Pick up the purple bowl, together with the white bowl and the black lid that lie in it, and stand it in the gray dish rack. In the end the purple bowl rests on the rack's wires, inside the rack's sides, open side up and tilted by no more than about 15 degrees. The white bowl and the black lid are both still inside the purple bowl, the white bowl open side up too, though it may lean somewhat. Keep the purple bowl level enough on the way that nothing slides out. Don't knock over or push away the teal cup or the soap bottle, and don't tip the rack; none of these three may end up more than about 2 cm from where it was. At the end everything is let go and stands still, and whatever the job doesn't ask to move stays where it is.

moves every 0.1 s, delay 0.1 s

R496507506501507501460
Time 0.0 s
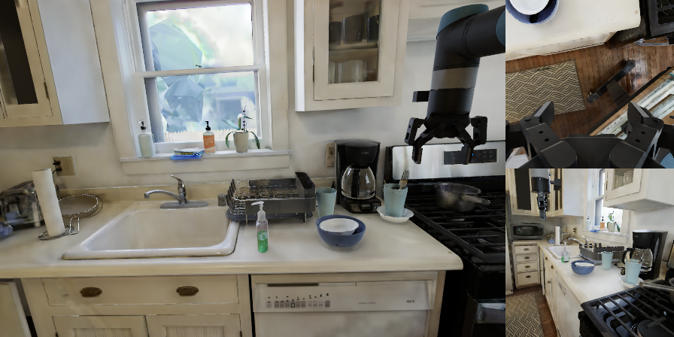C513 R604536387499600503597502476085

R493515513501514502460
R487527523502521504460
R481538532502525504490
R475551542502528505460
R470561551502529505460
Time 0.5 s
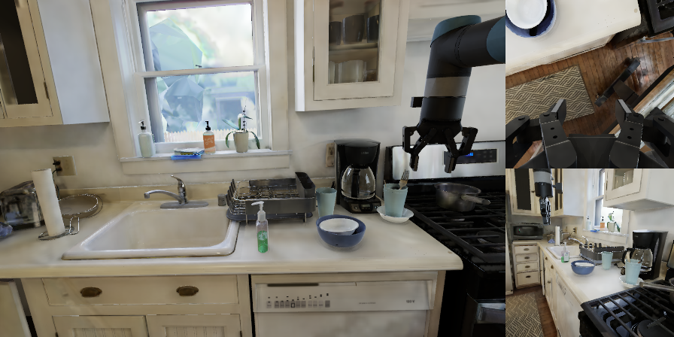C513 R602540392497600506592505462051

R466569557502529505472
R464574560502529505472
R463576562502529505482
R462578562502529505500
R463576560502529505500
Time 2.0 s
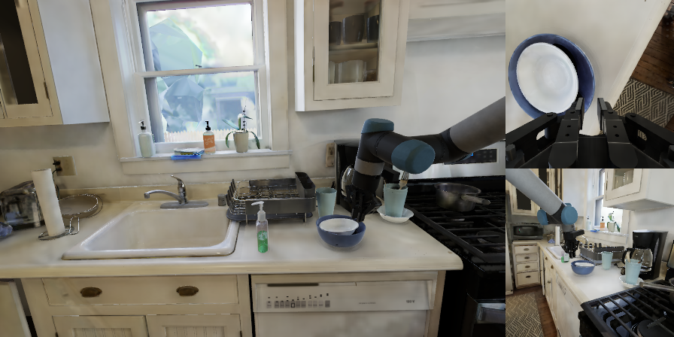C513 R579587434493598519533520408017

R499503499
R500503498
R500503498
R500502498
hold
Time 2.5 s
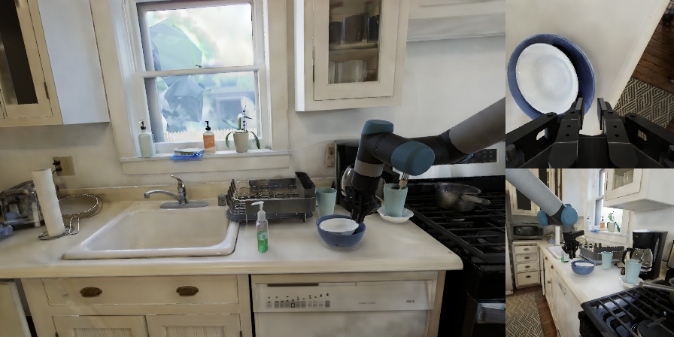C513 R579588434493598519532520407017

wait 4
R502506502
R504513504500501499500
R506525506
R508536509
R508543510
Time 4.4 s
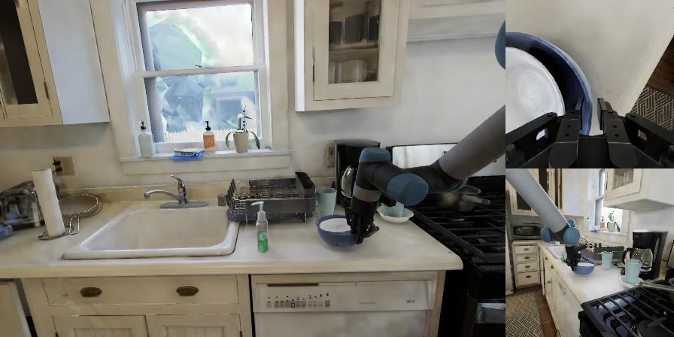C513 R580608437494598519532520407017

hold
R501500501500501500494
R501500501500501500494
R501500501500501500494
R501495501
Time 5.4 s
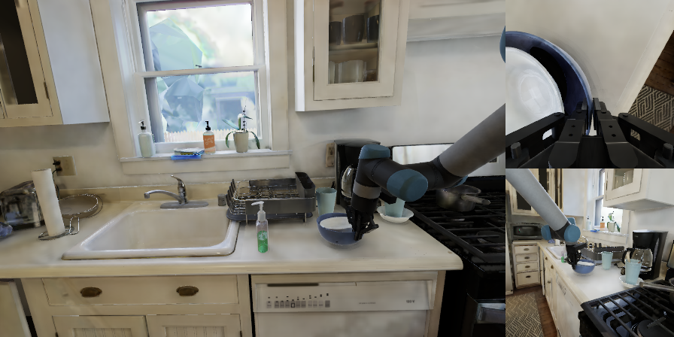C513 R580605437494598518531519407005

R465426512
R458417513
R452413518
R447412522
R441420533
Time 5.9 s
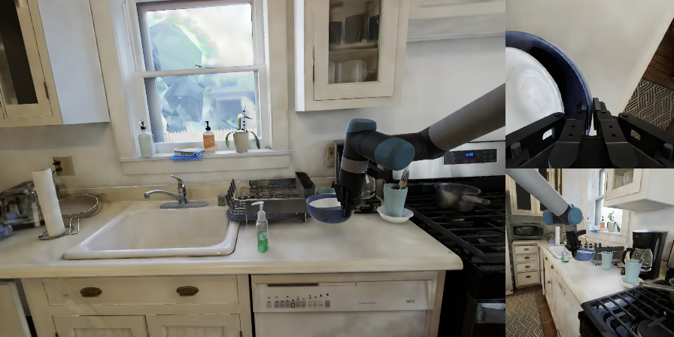C513 R570585442494598518531519407005

R436429542
R433447554
R431463563
R431477569
R431487574
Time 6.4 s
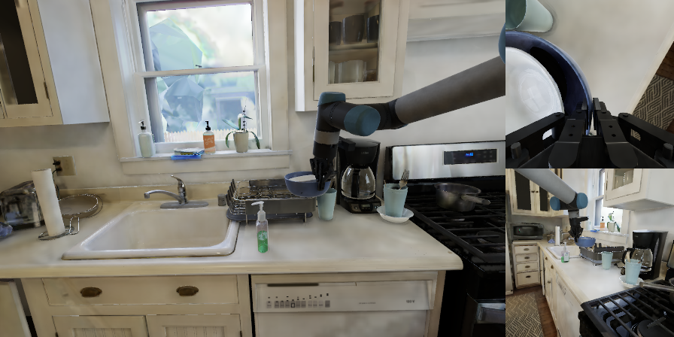C513 R554567454494598518531519407005

R431493576
R431496577
R432501577500499500494
R433506577
R440520571
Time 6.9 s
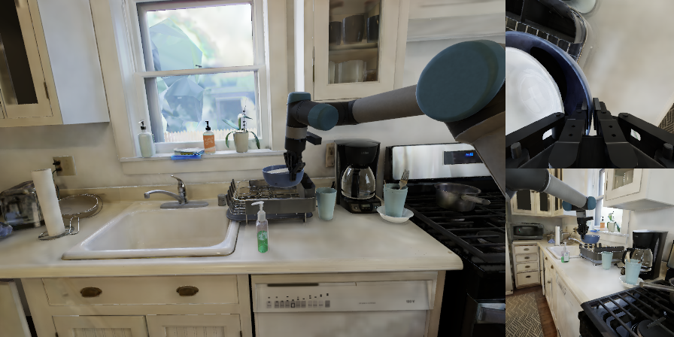C513 R533564480494598518531519407005

R447532565
R458541552
R468545542
R477541530
R483535522
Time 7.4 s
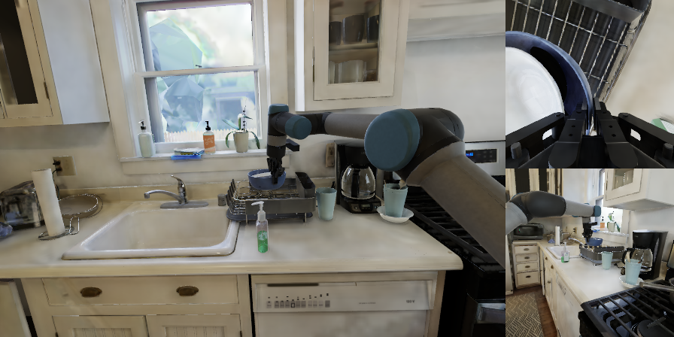C513 R519574499494598518532519407005

R488523513
R492513507
R495506503
R496502501
R497500500
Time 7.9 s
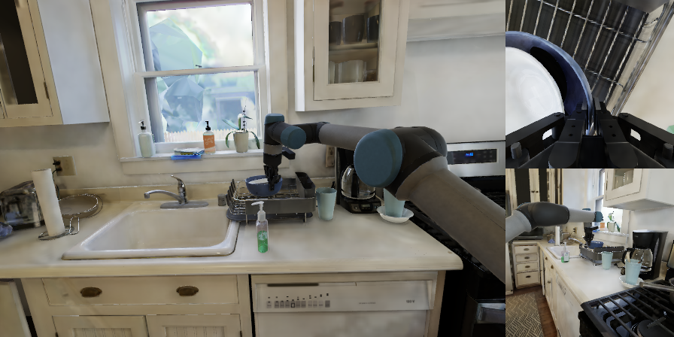C513 R516581503494598518532519407005

R497498500
R497498499
R498498499
hold
hold
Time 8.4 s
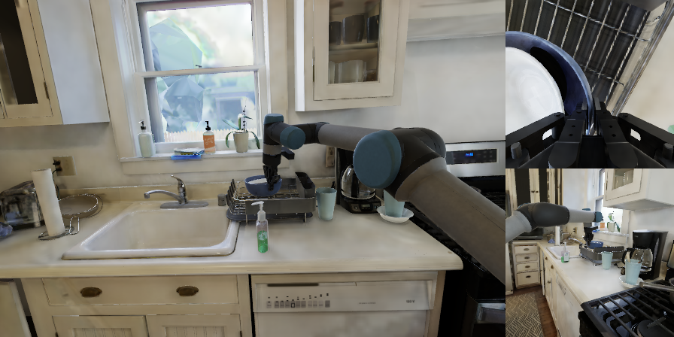C513 R515581503494598518532519407005

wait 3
R501503500
R502506499
R503511498
R503515498
R503513498
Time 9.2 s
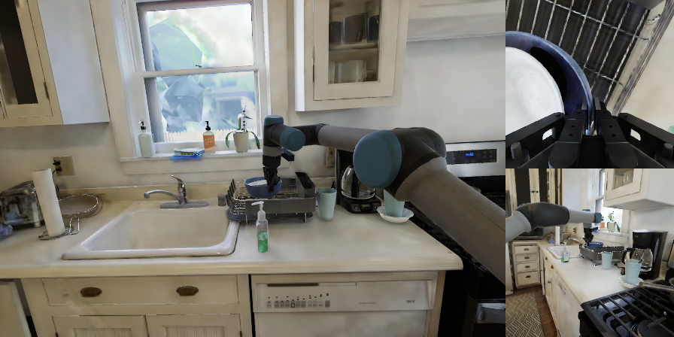C513 R515583503494598518532519407005

R502511499
R502508500
R501505501
R501502501
hold
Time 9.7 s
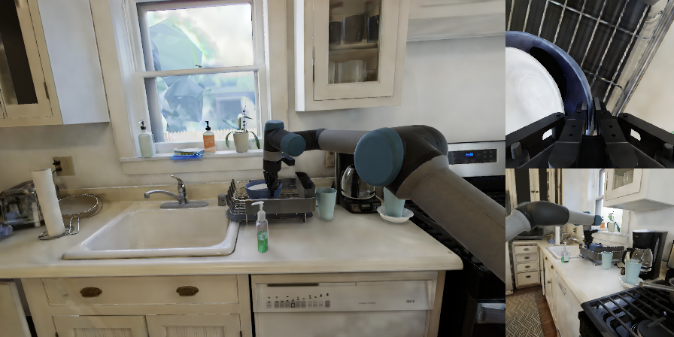C513 R515587502494598518532519407005

hold
hold
hold
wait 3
R501499500500500500514
R501499500500500500510
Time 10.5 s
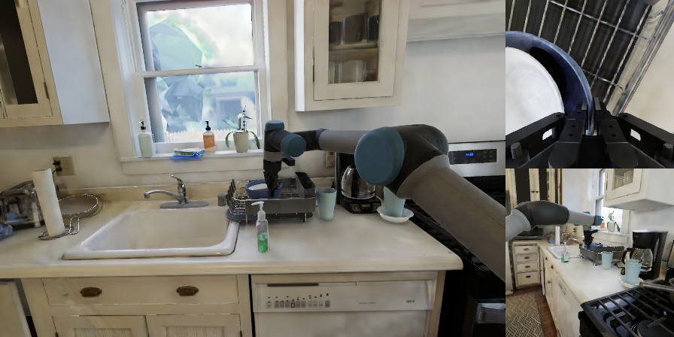C513 R516588502494598518532519407005

R500498500500500500510
R500496500500500500510
R500491499
R500486499
R501475497
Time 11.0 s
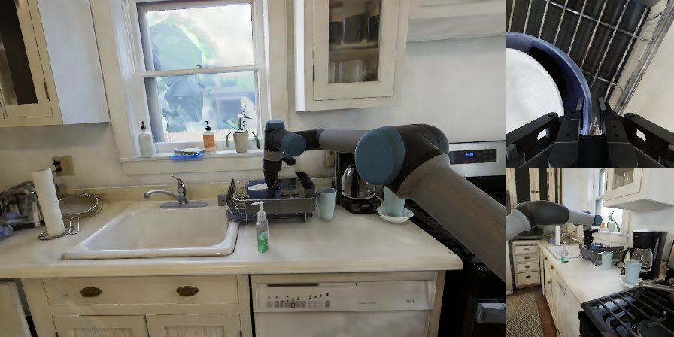C513 R516587502494598518532519407015

R501466496
R503457492501500500540
R506451488501500500540
R511453481501500500540
R516457474500500500540
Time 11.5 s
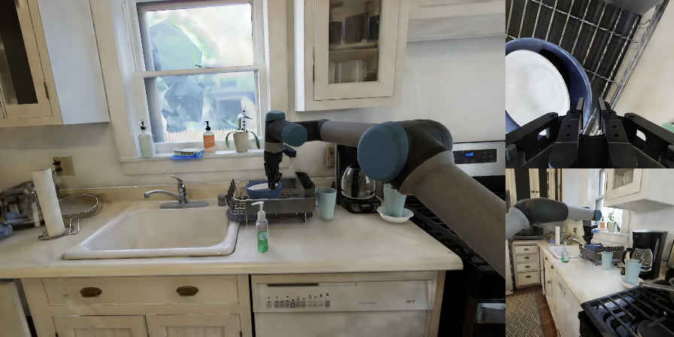C513 R517577501494598518532519407021

R517467473500500500540
R517475474500500500540
R512484481500500500530
R508490487500499500530
R504495493500499500520
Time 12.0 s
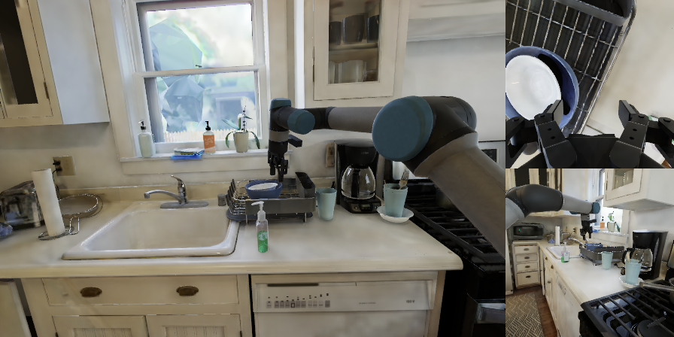C513 R521567493494598519532519407072

R501497496500500500506
R500499498
hold
hold
hold
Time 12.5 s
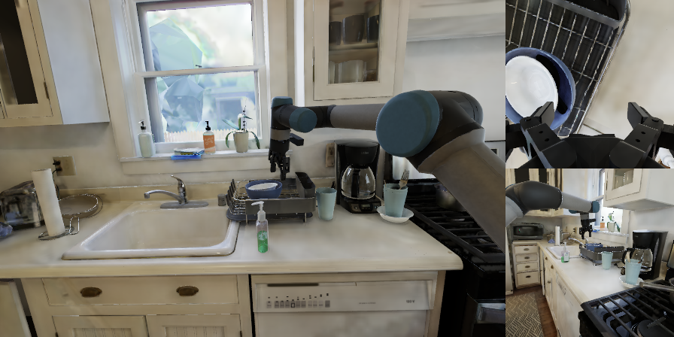C513 R522566492494598518532519407085

hold
hold
hold
hold
hold
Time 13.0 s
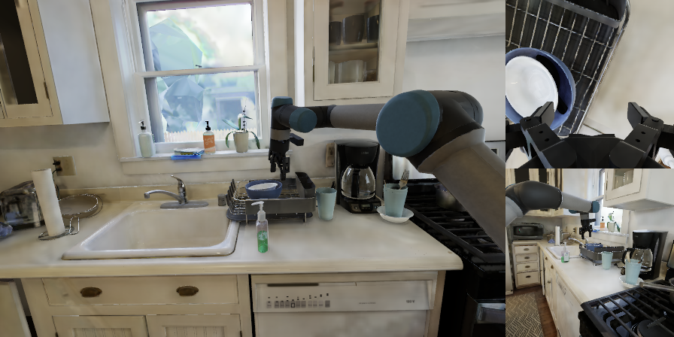C513 R522566492494598519532519407085

hold
hold
hold
hold
hold
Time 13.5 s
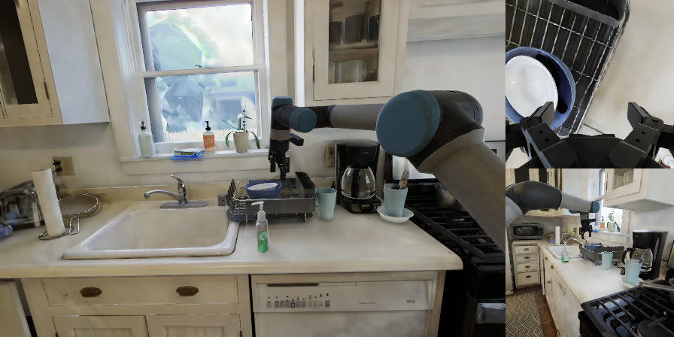C513 R522566492494598519532519407085

done
